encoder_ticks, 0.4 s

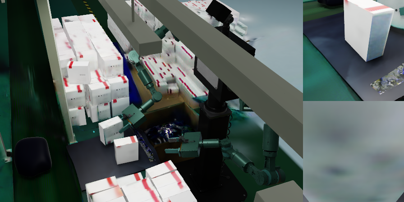R joints -31 88 -39 -77 -5 82 132, 505 -170 104, 89 19 -41, 21 -98 0, 59. L joints 85 60 -16 -107 67 54 -93, 318 174 194, 81 -53 -26, -55 -84 0, 80. Camera 873 1409 1403, -28 -77 -56, -94 35 0
1693,3048,1604,1172,1986,2981,3553,59,3017,2736,1869,835,2812,2668,986,80

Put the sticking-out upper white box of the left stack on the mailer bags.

1684,3052,1605,1184,1982,2980,3557,42,3017,2736,1869,835,2812,2668,986,80
